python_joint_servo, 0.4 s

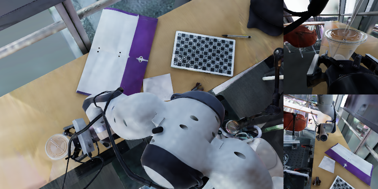R joints 14 49 17 -113 110 128 14, 464 473 38, 7 95 -32, 100 -8 -1, 85. Camera 298 184 989, 22 -12 -97, -48 -88 0
arm.servo_j([0.237, 0.856, 0.302, -1.973, 1.928, 2.243, 0.236])
arm.gripper.move(0.085)

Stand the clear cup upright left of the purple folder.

arm.servo_j([0.235, 0.846, 0.302, -1.978, 1.928, 2.240, 0.239])
